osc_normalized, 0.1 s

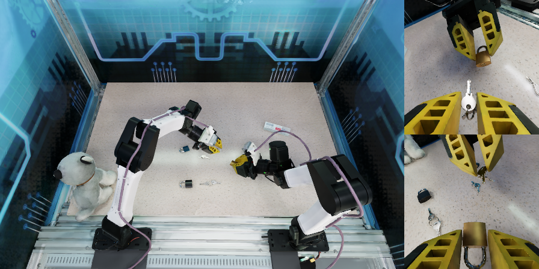R 274 -107 62, 34 83 -44, 85 -47 -23, 24. L 330 -35 85, -33 -81 -48, -85 48 -22, 14. Camera -166 19 938, 55 1 -83, 1 -100 -1

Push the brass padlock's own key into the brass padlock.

[0.009, 0.013, 0.003, 0.001, 0.016, -0.005, 0.62, 0.006, 0.010, 0.002, -0.004, -0.007, 0.001, 0.83]
